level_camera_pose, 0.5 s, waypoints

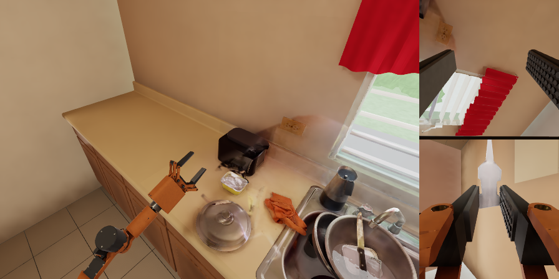R 739 418 -157, -12 39 -91, 99 1 -13, 21. L -38 461 512, 63 -29 72, -49 -87 8, 71. Base. Camera 761, 0 59 81, 100 0 0
R685604211488539409599501487021 L490615378563471572451413508071 B500500500

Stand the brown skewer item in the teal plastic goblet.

R684625212490540409600503491000 L490615378563471572451413508073
